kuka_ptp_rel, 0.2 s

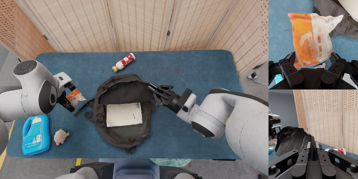R joints -4 -4 2 -164 121 103 159, 434 -71 234, 57 82 -4, 81 -58 -12, 10. L joints 24 -16 -9 -157 1 139 8, 360 356 159, -5 4 -100, -63 -78 0, 76. Camera 149 -22 856, 40 5 -91, 5 -100 -4

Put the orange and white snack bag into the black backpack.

R: GRIP(0.1)
L: PTP_REL {A1 -4.60, A2 -7.79, A3 -2.25, A4 -4.42, A5 0.62, A6 -5.07, A7 5.00}
L: GRIP(75.6)
